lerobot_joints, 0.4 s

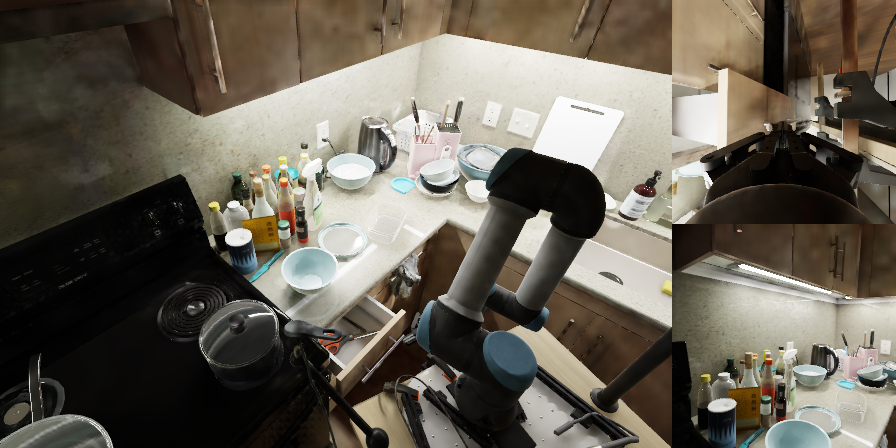R joints -244 -50 143 -110 -62 8, 255 46 -79, 4 97 -26, -100 4 -1, 1. Camera -192 521 920, 69 -33 -65, -43 -90 0
{"j1.pos": -243.8, "j2.pos": -50.0, "j3.pos": 143.2, "j4.pos": -110.1, "j5.pos": -62.4, "j6.pos": 7.7, "grip.pos": 2}

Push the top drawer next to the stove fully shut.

{"j1.pos": -229.1, "j2.pos": -48.9, "j3.pos": 138.3, "j4.pos": -110.6, "j5.pos": -42.8, "j6.pos": 15.8, "grip.pos": 0}
